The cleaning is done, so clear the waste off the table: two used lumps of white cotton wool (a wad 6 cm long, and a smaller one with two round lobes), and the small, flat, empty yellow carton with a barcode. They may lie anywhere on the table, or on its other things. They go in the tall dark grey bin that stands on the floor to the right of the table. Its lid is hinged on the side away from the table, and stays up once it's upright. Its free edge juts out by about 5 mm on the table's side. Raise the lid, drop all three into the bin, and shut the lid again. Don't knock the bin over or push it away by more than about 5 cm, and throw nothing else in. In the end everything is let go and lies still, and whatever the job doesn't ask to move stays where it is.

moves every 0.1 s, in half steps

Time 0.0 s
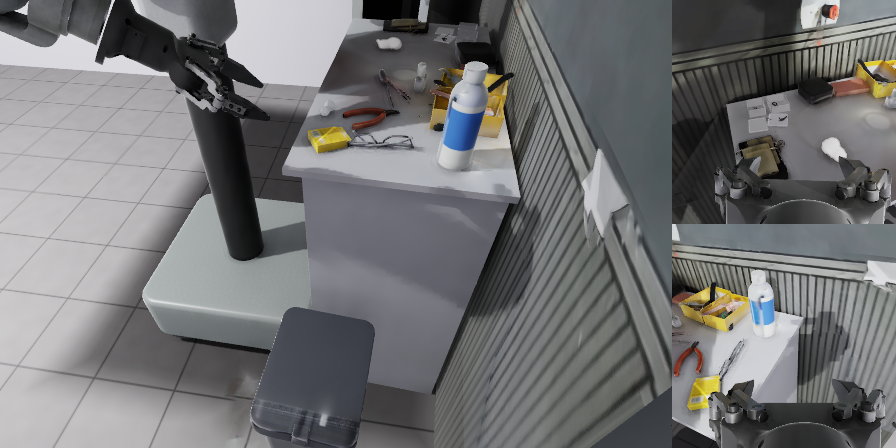C544 R478563380579559517520501402090e336532408 L512563599572556460448507415090e377534621

R497510490498502500500e498502504
R489536463492508501500e493508515
R476572432486516501500e489518531
R458608413482522502500e484528548
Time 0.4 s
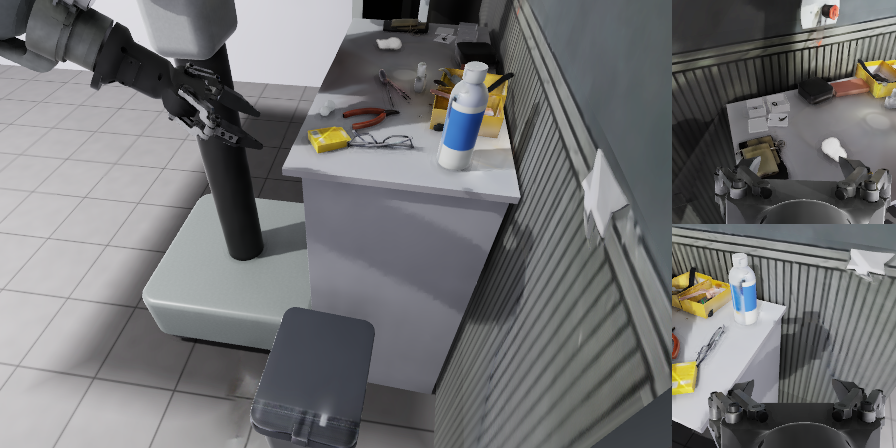C544 R475573371580560506514492401090e335534412 L512563599572556460448507415090e377534621

R444636414478524502500e481534560
R434654431478522502500e482540570
R433664464480516504500e486544573
R438666497482512504500e490544575
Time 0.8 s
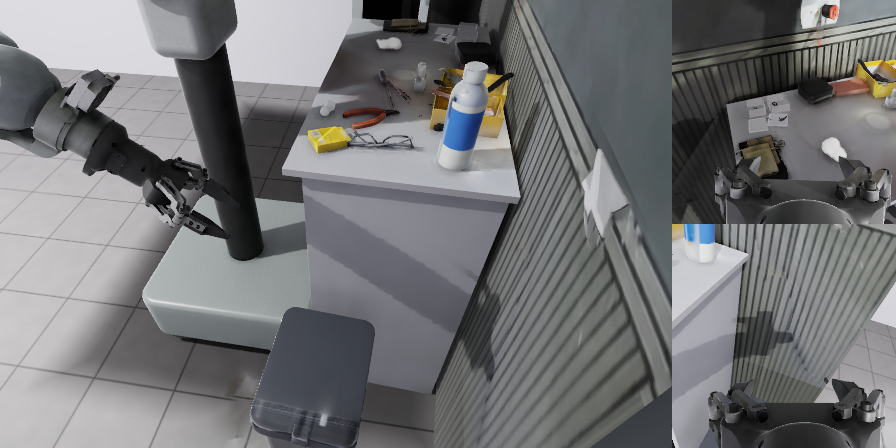C544 R465599359578561487503475403090e332540422 L512563599572556460448507415090e377534621

R453654534484506499500e494542573
R467636561490500497500e498538568
R480612574496498496500e501534558
R492580569498498496500e502526546
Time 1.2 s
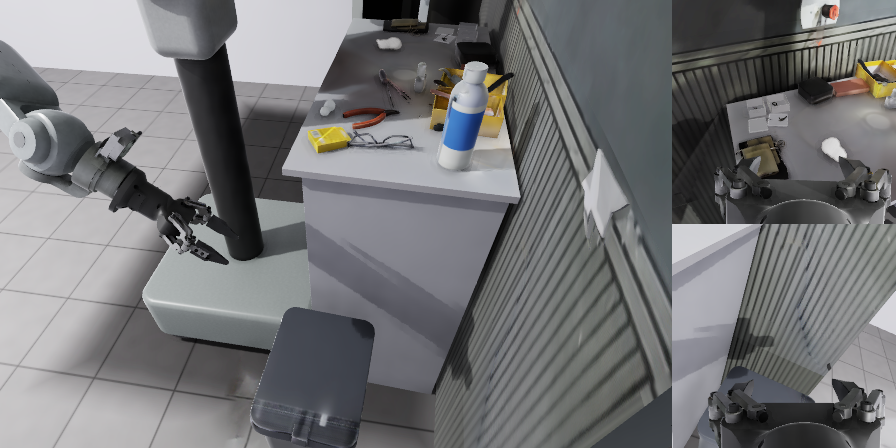C544 R458627370579558480503464407090e332547435 L512563599572556460448507415090e377534621

R498548548500498498500e503516530
R500520520e501508514
R500504502
hold
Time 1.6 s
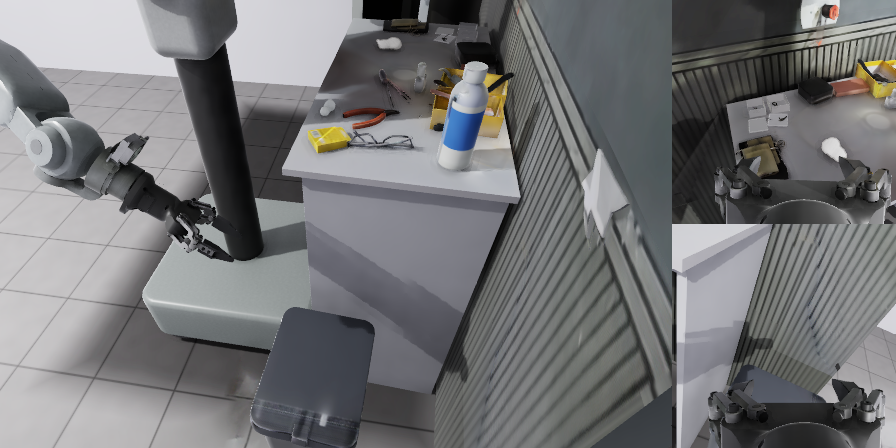C544 R458631374580558481504465407090e332549438 L512563599572556460448507415090e377534621

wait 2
R498508496498500500500e502504500
R492530483492502503500e506514497
R485564467489504507500e513526491
R480594458483504512500e523538482
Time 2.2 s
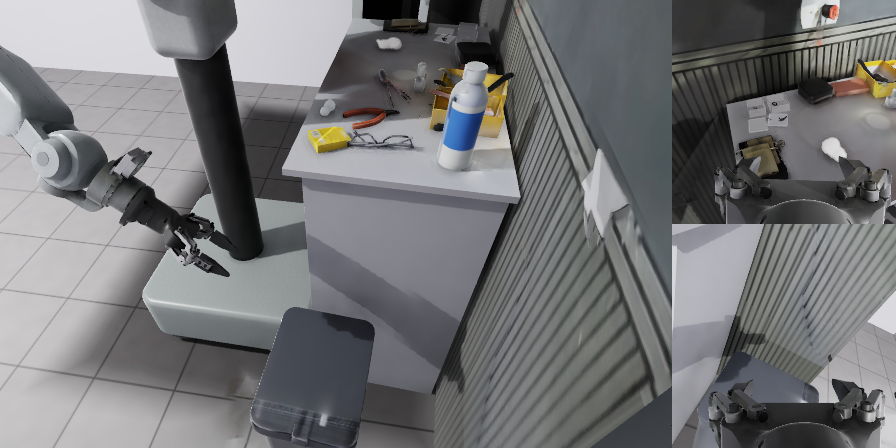C544 R456640369577559475503458409090e334553437 L512563599572556460448507415090e377534621

R480616450477504516500e530548475
R482630453473500518500e538556471
R487638461469494519500e545562466
R495640470466486519500e553564463
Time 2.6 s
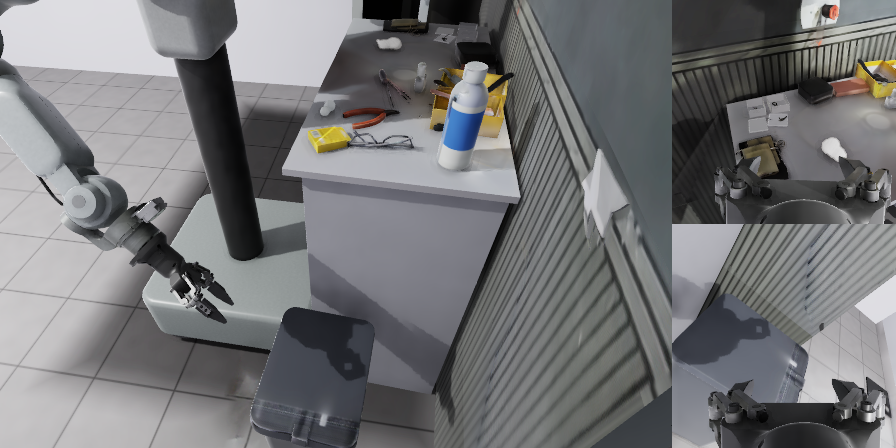C544 R451666360570561463511440421090e342564432 L512563599572556460448507415090e377534621

R505634484464480519500e561564461
R518624494463474517500e565560458
R529612508465466515500e569556458
R536598517465460515500e571552458
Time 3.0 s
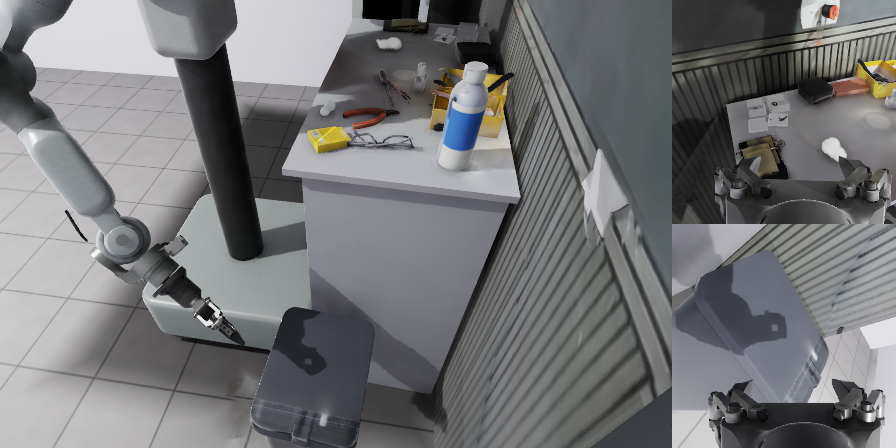C544 R453688359570559461530425441090e352574425 L512563599572556460448507415090e377534621

R536584523467458513500e571544460
R537572531473458508500e567538462
R531560531477458508500e563532466
R524548528481462508500e556524469
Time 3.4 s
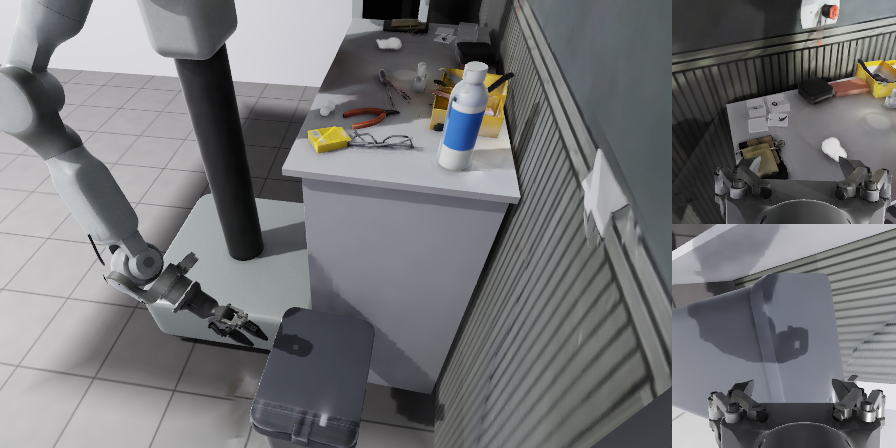C544 R459704367578557473551418473090e366582418 L512563599572556460448507415090e377534621

R518536523486468505500e546518474
R512524517490476503500e536512479
R505514506494486503500e521506486
R502506500496494502500e509502493
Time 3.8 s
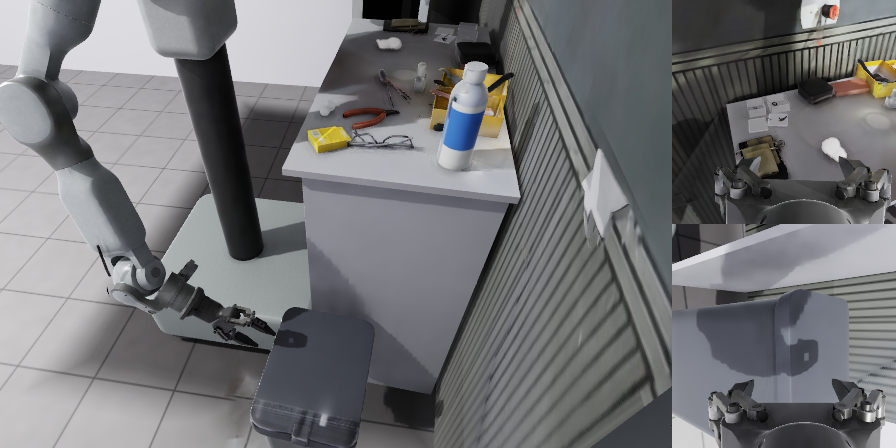C544 R461709370580557481555418486090e372585415 L512563599572556460448507415090e377534621

R502500496
hold
hold
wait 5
R527508488
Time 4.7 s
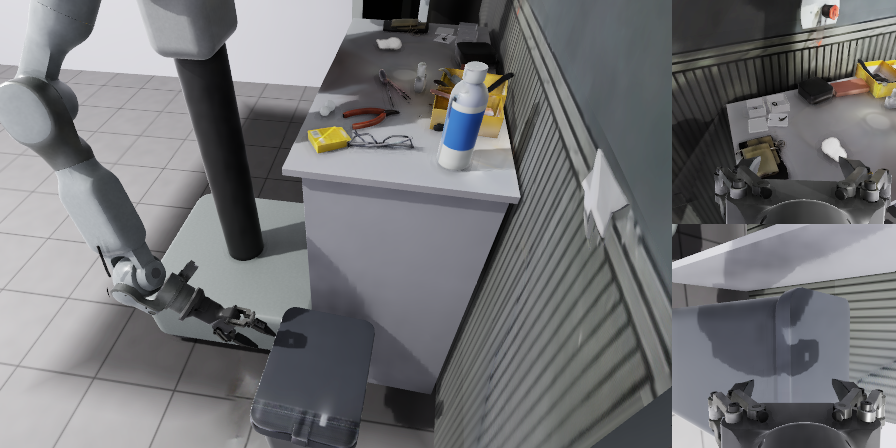C544 R461709370580557481556418487090e372585415 L512563599572556460448507415090e377534621

R554514475
R571516468
R550510476e551526508
R519478484510508499500e485502517
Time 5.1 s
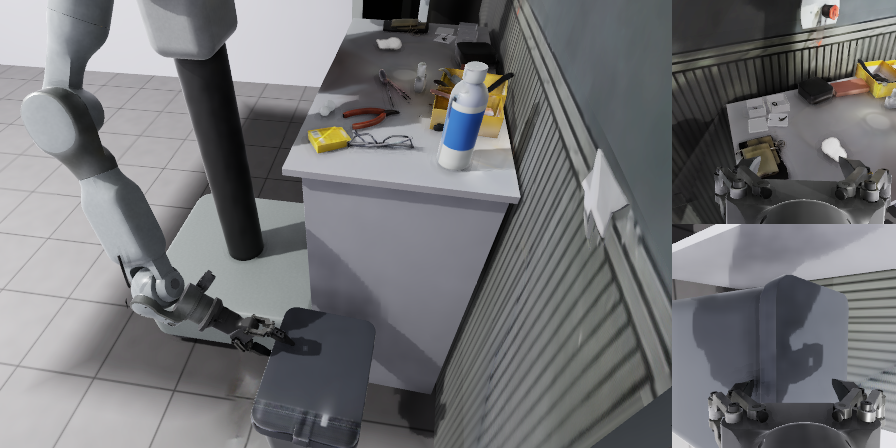C544 R471711365579558481556418486090e381588414 L512563599572556460448507415090e377534621

R499446484520520498500
R497432486524518496500
R495434484524516494500
R494442478522516496500
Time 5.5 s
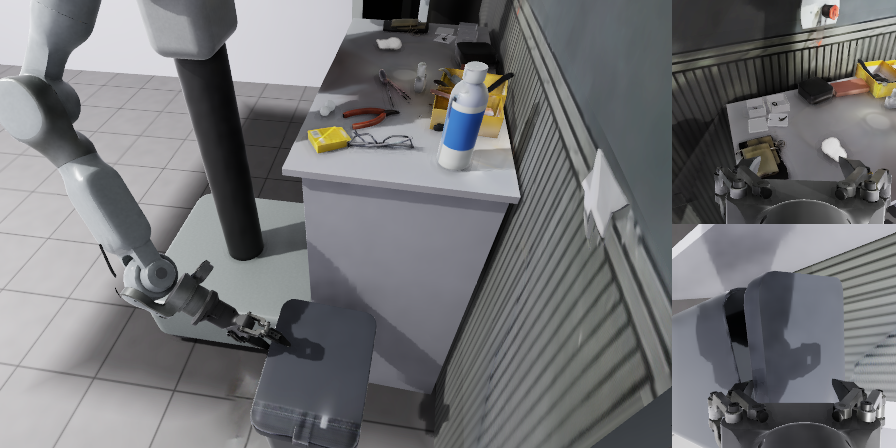C544 R471700362578560481552422465090e371584416 L512563599572556460448507415090e377534621

R494444474522516498500
R493446470522518496500
R493446466522518496500
R493450460522518496500
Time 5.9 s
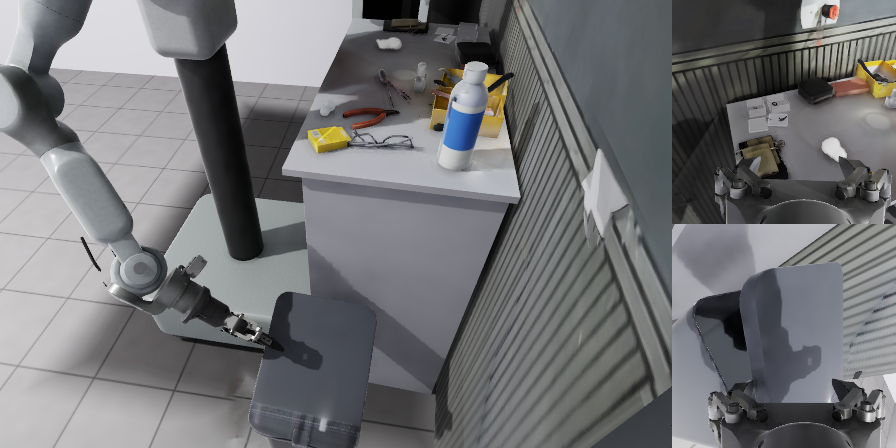C544 R470692358576562481546428448090e366581417 L512563599572556460448507415090e377534621

R494450458522518496500
R494452452522520498500e485480483
R494452448524522498500e488480479
R493456446524520496500
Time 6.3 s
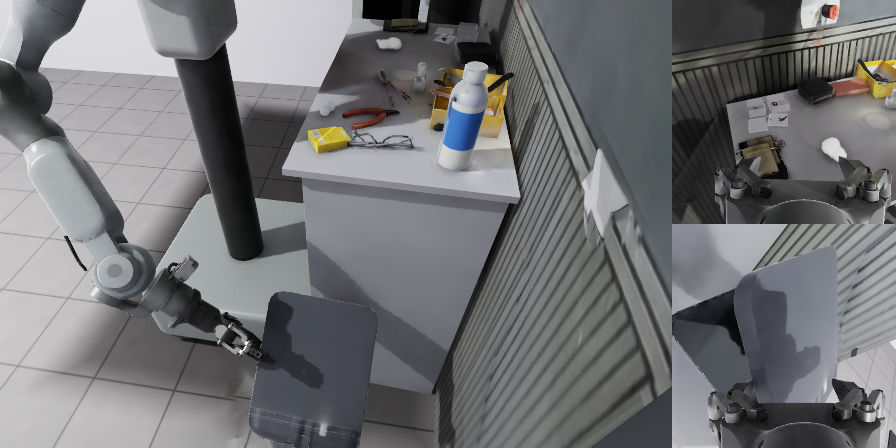C544 R468683349574565482535441428090e363578414 L512563599572556460448507415090e377534621

R491460445522522496500
R489466441524524498500
R487468441526524498500
R489470437526526496500
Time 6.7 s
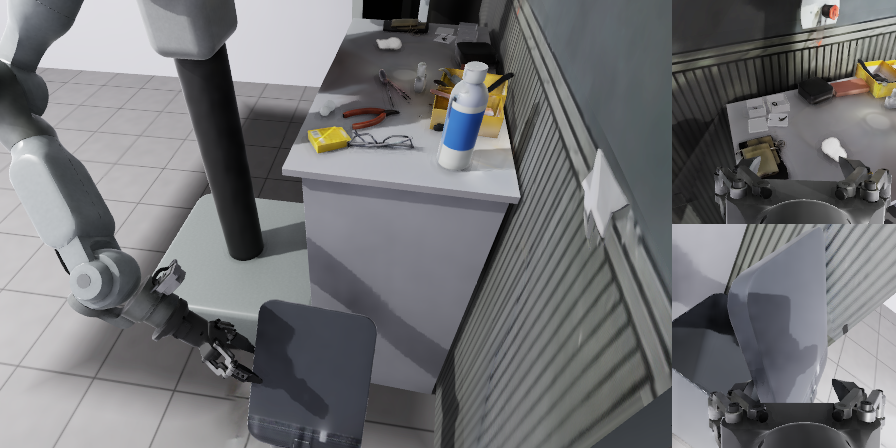C544 R466677339571568483521456413090e364577411 L512563599572556460448507415090e377534621

R488474435526526496500
R491482447522522496500
R494486454516518497500
R495490464514516497500
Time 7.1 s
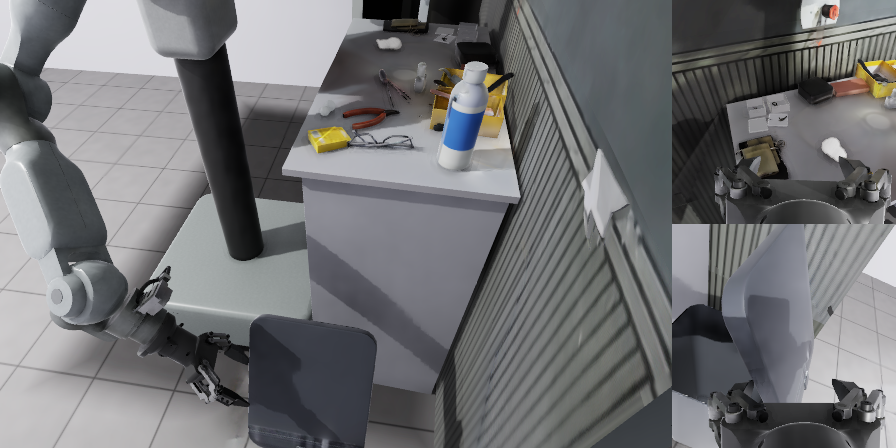C544 R464674330570569483507470405090e367577408 L512563599572556460448507415090e377534621

R493490466514516497500
R493492466516516497500
R493494466516516497500
R493494464516518497500
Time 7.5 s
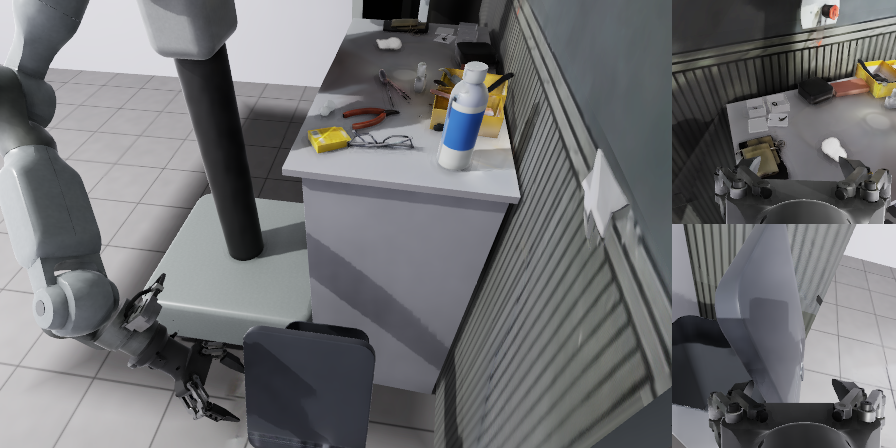C544 R462674325569571484496481402090e369578406 L512563599572556460448507415090e377534621

R493494464516518497500
R491496467516518497500
R491498467516518497500
R489500469518518496500
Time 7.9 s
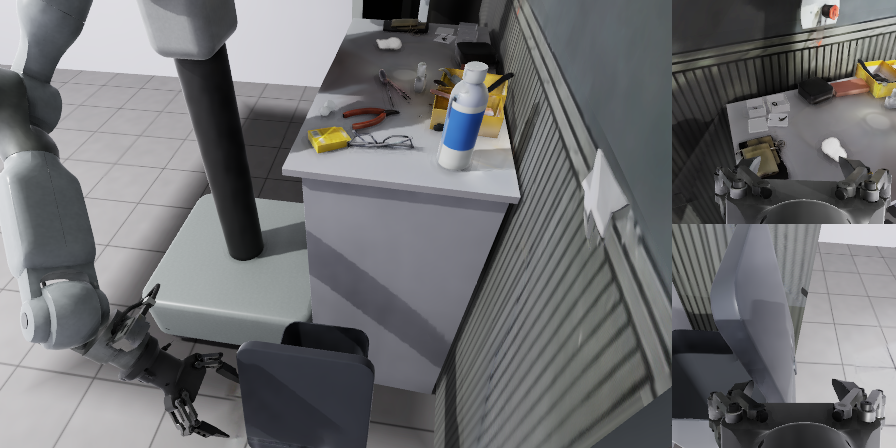C544 R460674320568571484485492401090e372578404 L512563599572556460448507415090e377534621

R489500469518518496500
R489502469516518497500
R489504469516520497500
R487504471518520494500
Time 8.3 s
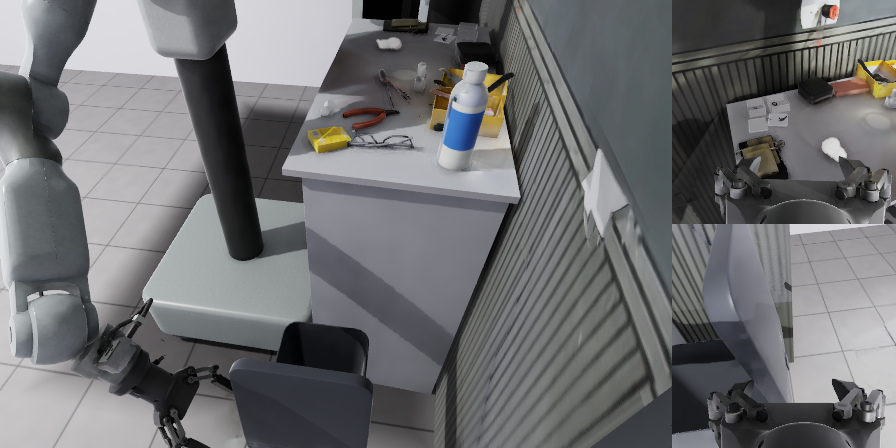C544 R457675313567572484471506404090e376578401 L512563599572556460448507415090e377534621

R490504473518518494500
R458476498510512497500
R428446522
R434466526
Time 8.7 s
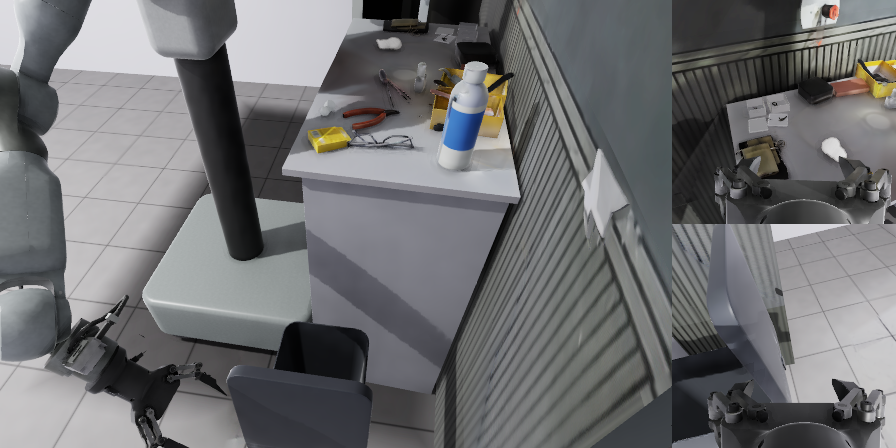C544 R450669313568571484465512407090e372577403 L512563599572556460448507415090e377534621

R463498515
R495502506
hold
hold
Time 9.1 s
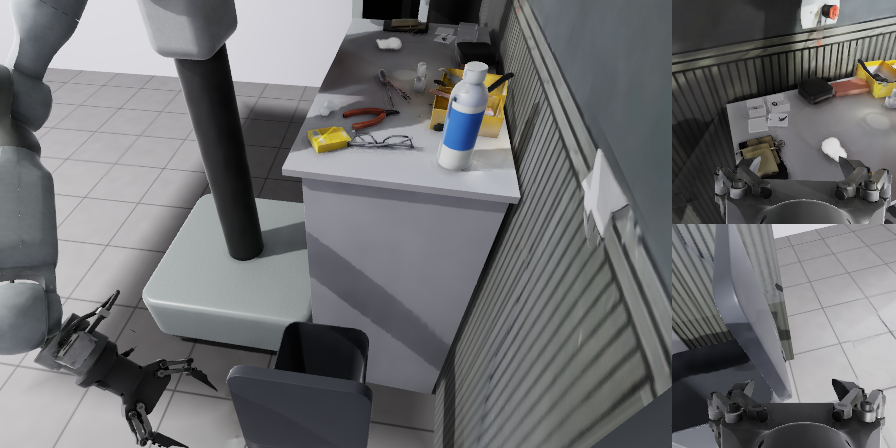C544 R448669314568572484465512407090e369576405 L512563599572556460448507415090e377534621

R496500502
R496500502
hold
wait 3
R500494498498498500500e496498500
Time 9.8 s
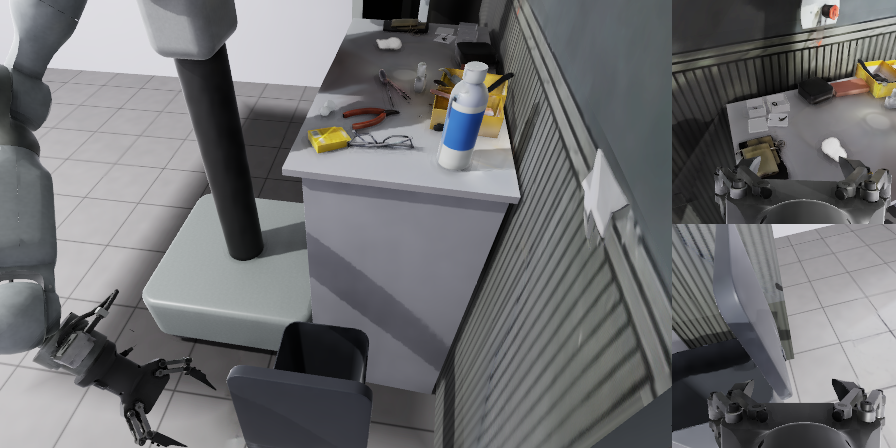C544 R447669314568572484465512407090e369576405 L512563599572556460448507415090e377534621

R500474498494494499500e482490502
R498446498486490499500e462478505
R498420502480486498500e445464511
R503400516478480498500e433450514
